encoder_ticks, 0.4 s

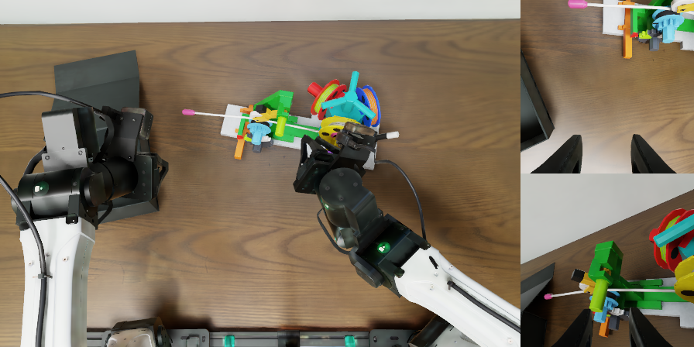R joints 43 73 40 9 25 43, 334 -37 234, 90 26 -35, 5 -87 -50, 23. L joints 7 70 67 -60 23 11, 290 224 240, 47 -31 -83, -20 -95 25, 29. Camera 42 40 915, 33 2 -94, 0 -100 -2
2543,2876,2504,2155,2333,2539,23,2125,2846,2814,1360,2304,2173,29

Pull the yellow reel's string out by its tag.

2414,2761,2514,1998,2236,2412,24,2208,2688,2666,1397,2233,2283,29
